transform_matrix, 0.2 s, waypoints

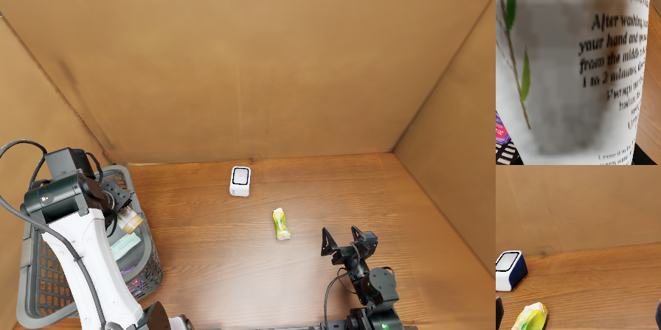R 245 -232 206, 100 9 -2, 9 -98 -18, 100. L 270 399 371, 45 27 -85, 78 -59 22, 40. Camera -40 59 851, 67 -2 -74, -5 -100 -2
right matrix: 0.033 0.086 0.996 0.245 -0.175 -0.980 0.091 -0.232 0.984 -0.177 -0.018 0.206; gripper: 0.100
left matrix: 0.439 0.778 0.450 0.270 0.762 -0.588 0.271 0.399 0.475 0.224 -0.851 0.371; gripper: 0.040

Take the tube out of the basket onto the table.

right matrix: 0.032 0.087 0.996 0.245 -0.175 -0.980 0.091 -0.232 0.984 -0.177 -0.016 0.206
left matrix: 0.621 0.597 0.508 0.274 0.578 -0.786 0.217 0.353 0.529 0.159 -0.833 0.384; gripper: 0.035
